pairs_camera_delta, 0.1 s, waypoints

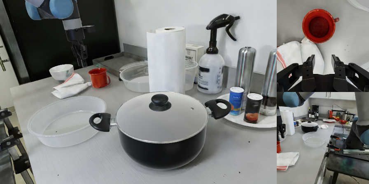R -263 -136 903, 12 91 40, 62 25 -74, 37. Camera 392, -9 -89 -44

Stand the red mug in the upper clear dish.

position x=+22 y=-17 z=+61 rotation rx=+0.8 ry=+0.1 rz=+0.8 grip=+1
